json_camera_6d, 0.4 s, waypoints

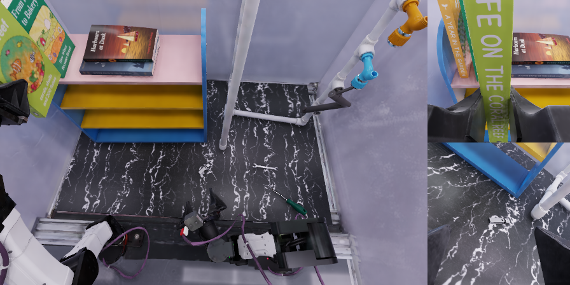R -51 193 755, -42 -82 39, 82 -53 -21, 96. L -393 -117 427, -2 -94 34, 100 -1 2, 22. Camera 903, 2 -44 -90
{"right": {"position": [-0.051, 0.193, 0.755], "rotation": [-0.378, -0.228, -0.897, 0.824, -0.526, -0.213], "gripper": 0.096}, "left": {"position": [-0.393, -0.117, 0.427], "rotation": [0.012, -0.341, -0.940, 1.000, -0.012, 0.017], "gripper": 0.022}}

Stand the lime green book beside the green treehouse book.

{"right": {"position": [-0.050, 0.193, 0.756], "rotation": [-0.377, -0.229, -0.898, 0.824, -0.525, -0.212], "gripper": 0.096}, "left": {"position": [-0.394, -0.121, 0.427], "rotation": [0.018, -0.329, -0.944, 1.000, -0.014, 0.023], "gripper": 0.000}}
